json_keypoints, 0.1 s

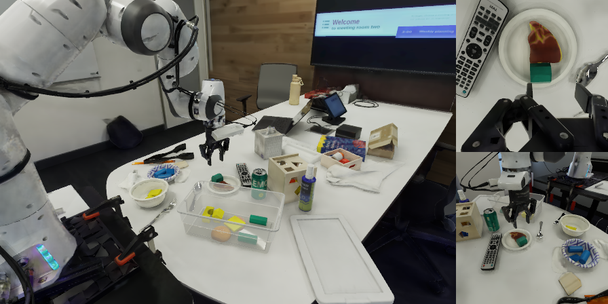R 653 125 121, 0 2 -100, -99 14 0, 59. Camera 13 -581 631, 64 63 -44, 69 -72 -2
{"arm": {"points": [652.6, 122.7, 240.9, 692.1, 119.0, 121.0, 614.2, 130.3, 120.9]}}

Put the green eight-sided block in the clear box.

{"arm": {"points": [662.8, 126.7, 223.7, 702.3, 122.5, 103.9, 624.2, 131.6, 103.6]}}
